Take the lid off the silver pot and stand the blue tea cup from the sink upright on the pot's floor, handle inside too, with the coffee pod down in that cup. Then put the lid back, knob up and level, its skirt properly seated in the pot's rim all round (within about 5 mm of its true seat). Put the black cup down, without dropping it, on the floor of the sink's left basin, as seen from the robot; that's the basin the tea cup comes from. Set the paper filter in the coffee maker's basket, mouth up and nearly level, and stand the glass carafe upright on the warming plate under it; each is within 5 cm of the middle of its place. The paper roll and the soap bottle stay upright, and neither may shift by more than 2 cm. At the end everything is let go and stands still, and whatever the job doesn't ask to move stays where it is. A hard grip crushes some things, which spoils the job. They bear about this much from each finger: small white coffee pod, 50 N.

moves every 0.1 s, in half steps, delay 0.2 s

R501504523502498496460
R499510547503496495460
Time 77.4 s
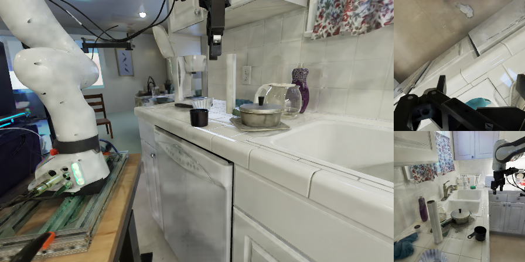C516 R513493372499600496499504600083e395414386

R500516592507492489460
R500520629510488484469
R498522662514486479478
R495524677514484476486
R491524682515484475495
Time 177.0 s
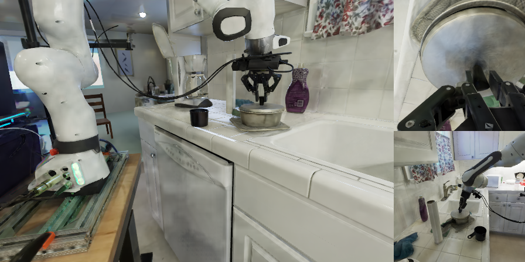C516 R561525430520592533413501550021e440419393

hold
hold
hold
hold
hold
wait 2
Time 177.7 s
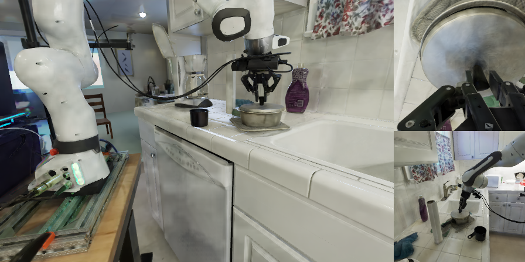C516 R561525430520592533414501551021e440419393

R497500500500498503529
R497500500500498503529
R499500498500498503528
R500498497500498500520
R501474494500498500512
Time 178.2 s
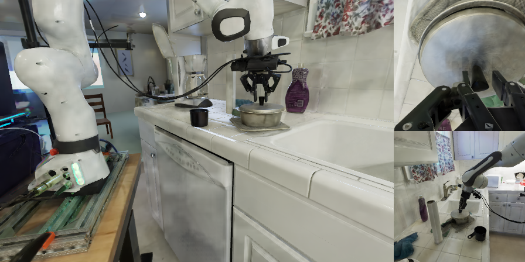C516 R561525430520592533414501551034e440419393

R499452493
R488432492
R478420492500500503500
R442422493498502504494
R411428492498502504494
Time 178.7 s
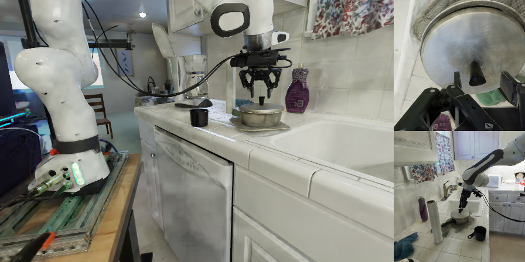C516 R560521429520592533414501551050e436418393

R366448493497504505489
R330466494498504507493
R308496496496506508495
R298520499496506508500
R314544502498506507500
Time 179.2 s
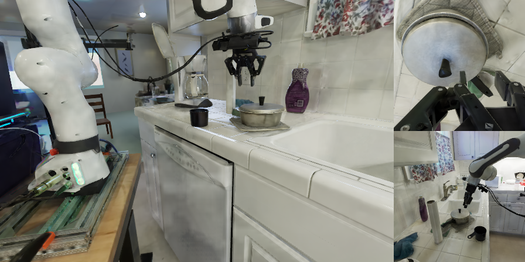C516 R543510429518593532415498552036e419414392

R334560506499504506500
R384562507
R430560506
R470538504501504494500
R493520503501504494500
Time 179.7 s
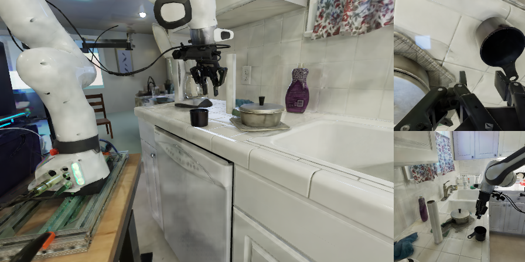C516 R512519430512595530416493553036e397413390

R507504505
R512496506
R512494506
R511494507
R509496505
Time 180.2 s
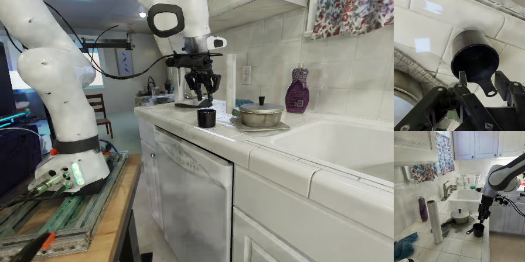C516 R509524429512595530416493554036e394414390

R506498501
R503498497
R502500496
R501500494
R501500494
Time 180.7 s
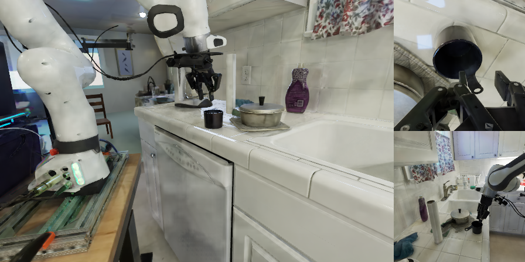C516 R510523431514594531417495555036e394414390

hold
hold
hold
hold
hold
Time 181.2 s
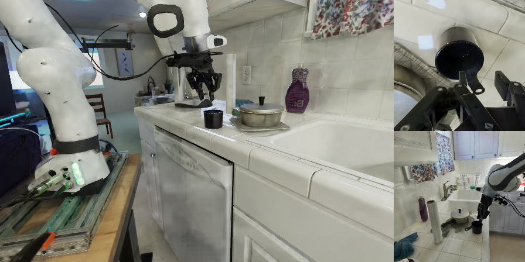C516 R510523430515594530417495556036e394414391

R518506490
R536510481
R560520469
R582530464
R586544469
R582554477
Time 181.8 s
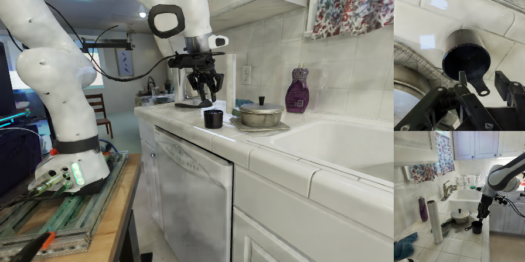C516 R513524427516594530417496555036e396414391

R563564492
R545568505
R532562510
R526552513
R523534515
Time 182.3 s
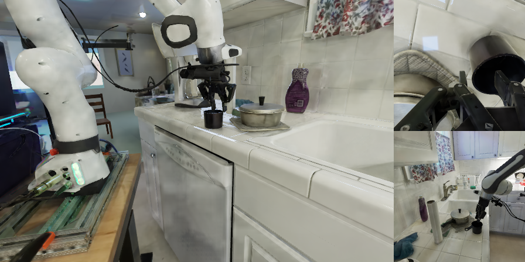C516 R521533422515594530417496555036e410413392

R521518516
R520508515
R520504515
R519504513500498500463
R517504515501498502463
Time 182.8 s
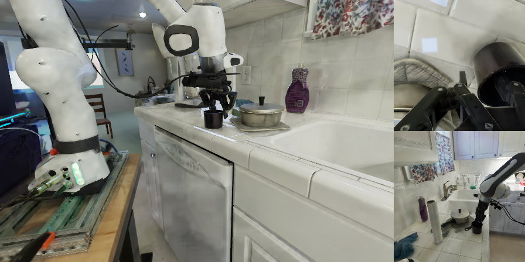C516 R522538423514594530417495555036e415413392

R514506511501500502467
R512506506501500502476
R508504501500500500484
R503502497500500500493
R499502498500500500495
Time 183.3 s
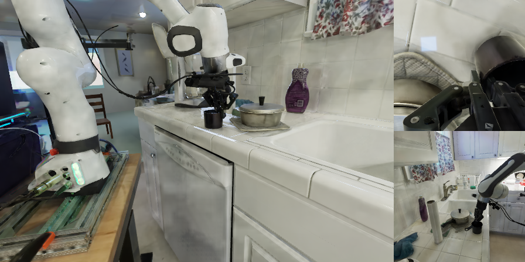C516 R524538425514594530416495554006e417413392

R496502498500500500495
R496502498500500500495
R496500498
R496502498
R496500498
R496500498
R496502498
R496502498
R496482498
R496462498
R498436494
R500412490
R515394467500502503496
R530388445498506504496
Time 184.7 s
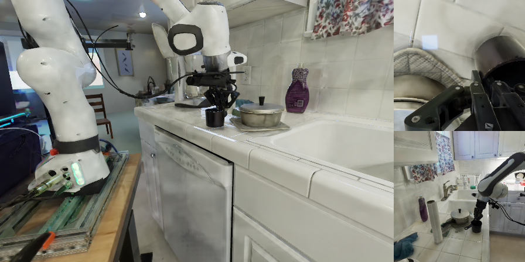C516 R525536424515594531416496554005e417413392

R557392412499510506496
R580402389498512507496
R604420377499514508496
R622438375498514510496
R641464385498514510496
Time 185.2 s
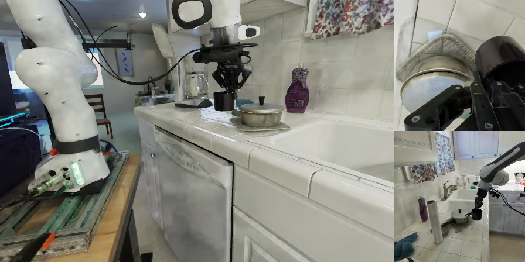C516 R534518412518593531418497557005e413413390

R657484395498514510496
R670510418498514510496
R679528432498514510496
R682550455498514510496
R685562471499514511496
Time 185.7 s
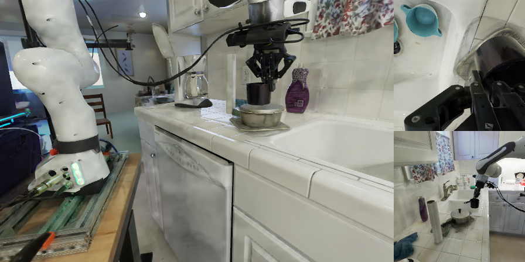C516 R559513393522593529424497565005e432416387

R680578487500514510496
R676588498500514510496
R668600510501514507496
R663606520501512507496
R652616526502510506496
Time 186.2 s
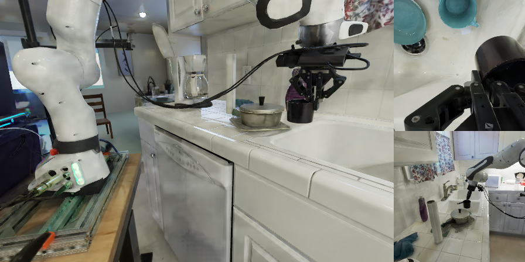C516 R589528388522594526429497570005e460432387

R645622526501510504496
R628628525501510504496
R613634522499508506496
R585626513499506506496
R562616506500506503496
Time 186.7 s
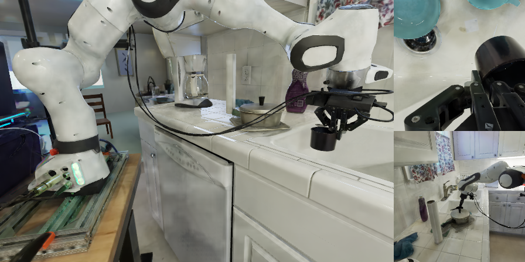C516 R611553393522594526432496573005e481458387

R543594499500506503496
R531576493501506502496
R526554491500508500496
R522542490500508500496
R522530490502508499496
